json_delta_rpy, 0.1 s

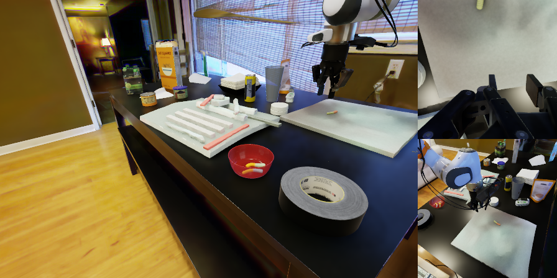R 489 -262 128, 2 -3 -100, -96 26 -2, 40. Camera 180 503 337, 71 -53 -46, -62 -78 -6

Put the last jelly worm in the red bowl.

{"arm": {"position": {"x": 0.1, "y": -14.6, "z": -0.3}, "grip": 0.46}}
